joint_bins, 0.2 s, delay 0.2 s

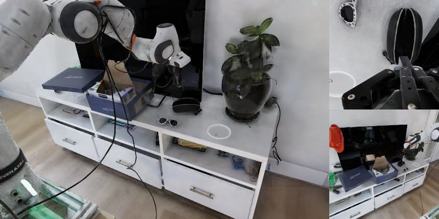R joints -14 53 1 -77 -4 145 55, 781 -178 184, 24 -6 -97, 88 44 19, 0. Camera -140 -647 722, 71 45 -54, 49 -87 -7

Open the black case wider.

128 131 128 133 128 127 128 0
